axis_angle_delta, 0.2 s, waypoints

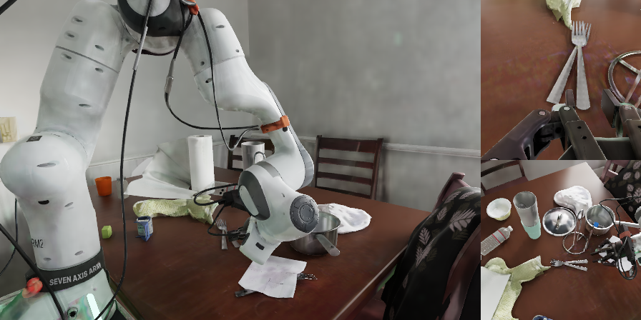R 417 -58 55, 28 83 -49, 94 -33 -2, 34. Camera -122 -620 443, 69 70 -21, 71 -71 -4

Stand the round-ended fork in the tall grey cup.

position: 0.3 -0.1 -1.0; rotation: 0.39 -0.52 -0.76 2.1; gripper: 3.4
